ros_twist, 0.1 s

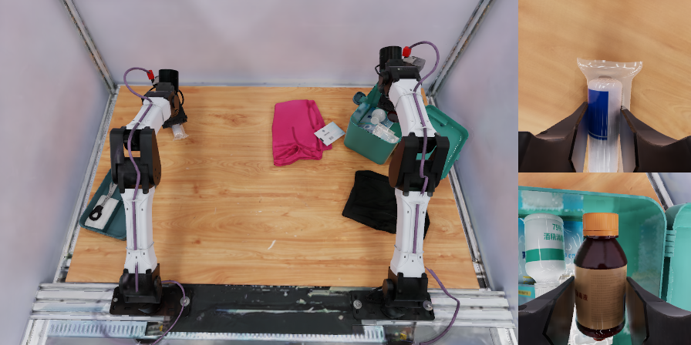R 557 -390 112, 41 -53 -75, -56 -79 26, 45. L 577 329 18, 53 23 -82, 39 -92 0, 28. Camera -170 18 979, 50 2 -87, 2 -100 -1

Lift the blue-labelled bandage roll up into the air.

right_twist: {linear: {x: 0.007, y: -0.001, z: -0.045}, angular: {x: 0.00, y: 0.02, z: -0.01}}
right_gripper: {position: 0.000}
left_twist: {linear: {x: 0.000, y: -0.006, z: 0.000}, angular: {x: 0.00, y: 0.00, z: 0.00}}
left_gripper: {position: 0.000}
